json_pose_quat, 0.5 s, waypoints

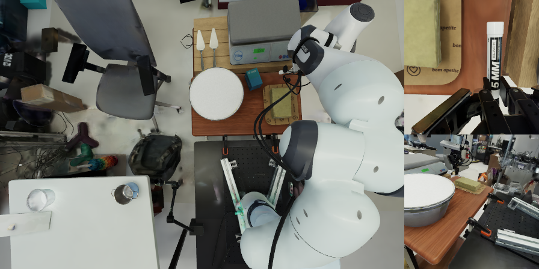R 686 -208 74, 3 2 -100, 99 11 4, 16. Camera 298 204 844, 8 8 -99, 0 -100 -8
{"arm": {"position": [0.686, -0.208, 0.074], "rotation": [0.007, 0.667, 0.745, 0.018], "gripper": 0.016}}

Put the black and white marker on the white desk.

{"arm": {"position": [0.588, -0.038, 0.213], "rotation": [-0.001, 0.476, 0.879, -0.001], "gripper": 0.000}}
